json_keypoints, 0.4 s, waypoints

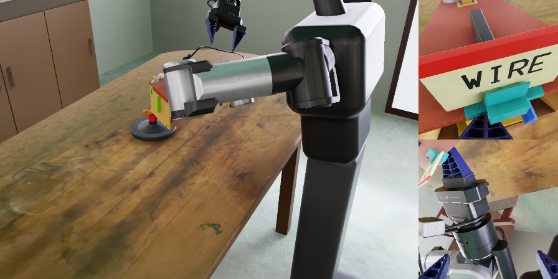R 370 -102 322, -20 71 -68, -68 -59 -42, 76. L 446 46 166, 85 -25 -45, -28 -96 0, 0. Camera -241 1130 788, 40 -76 -51, -88 -47 0
{"right": {"points": [393.1, -187.6, 403.6, 402.4, -74.0, 342.8, 336.8, -130.9, 302.0]}, "left": {"points": [342.9, 76.8, 220.8, 442.7, 36.8, 166.5, 448.4, 56.0, 166.5]}}

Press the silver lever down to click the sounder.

{"right": {"points": [393.1, -187.5, 403.8, 402.1, -74.1, 342.7, 337.1, -130.7, 302.3]}, "left": {"points": [343.8, 77.1, 212.2, 443.5, 37.3, 157.8, 449.2, 56.5, 157.8]}}
